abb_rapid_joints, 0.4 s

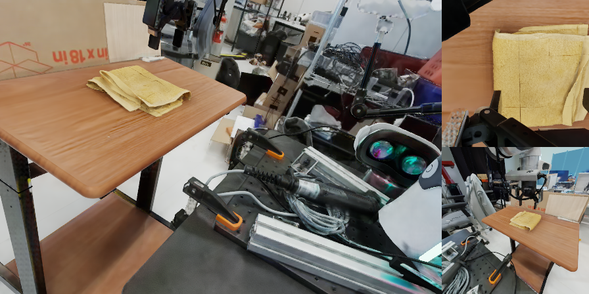R joints -8 22 2 -118 0 141 -11, 593 -50 114, 0 2 -100, -10 100 2, 89. Camera 216 439 272, 29 -81 -52, -83 -48 28
MoveAbsJ [-7.5,22.0,2.5,-117.8,-0.2,140.8,-10.6], vmax, fine, tool0;
g_MoveTo 88.6;

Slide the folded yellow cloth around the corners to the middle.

MoveAbsJ [-7.5,22.2,2.5,-117.2,-0.2,140.4,-10.5], vmax, fine, tool0;
g_MoveTo 88.5;
